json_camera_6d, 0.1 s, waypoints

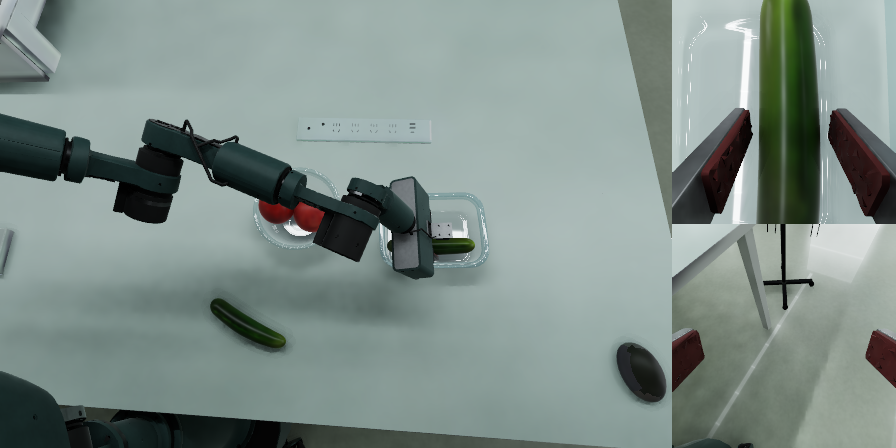R 98 573 490, 74 -13 66, 41 86 -30, 86. L 179 39 736, 50 29 82, -1 94 -33, 40. Camera 762, -6 -33 -94
{"right": {"position": [0.098, 0.573, 0.490], "rotation": [0.527, -0.494, -0.692, 0.413, 0.860, -0.300], "gripper": 0.086}, "left": {"position": [0.179, 0.039, 0.736], "rotation": [0.866, -0.156, -0.475, -0.011, 0.944, -0.330], "gripper": 0.040}}

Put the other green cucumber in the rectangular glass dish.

{"right": {"position": [0.098, 0.573, 0.490], "rotation": [0.525, -0.494, -0.693, 0.412, 0.860, -0.301], "gripper": 0.086}, "left": {"position": [0.178, 0.035, 0.724], "rotation": [0.866, -0.152, -0.476, -0.013, 0.945, -0.326], "gripper": 0.038}}
